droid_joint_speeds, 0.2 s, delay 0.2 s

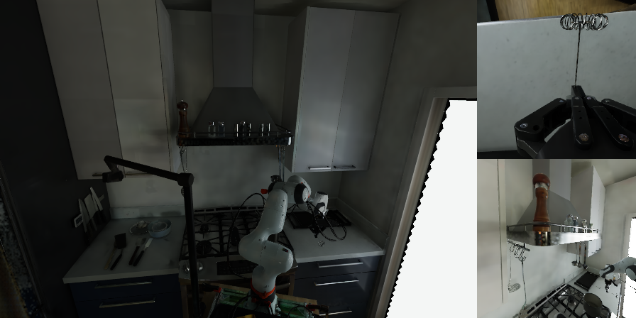R joints -15 37 -16 -99 15 134 -53, 579 -330 83, 0 1 -100, -24 97 1, 2. Camera -803 -41 1051, 94 20 -29, 21 -98 1

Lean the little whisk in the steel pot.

[-0.09, -0.43, 0.21, -0.33, 0.17, -0.04, -0.46, 1.00]
